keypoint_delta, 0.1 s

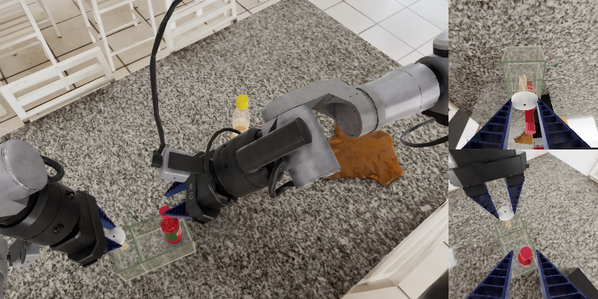R -103 582 262, -77 64 -5, -6 0 100, 35. L -205 623 213, 22 97 10, -40 0 91, 37. Camera 770, 0 84 55, 100 0 0

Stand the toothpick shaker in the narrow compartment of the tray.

R500500502501500496501500505 L501501500505501486494501512
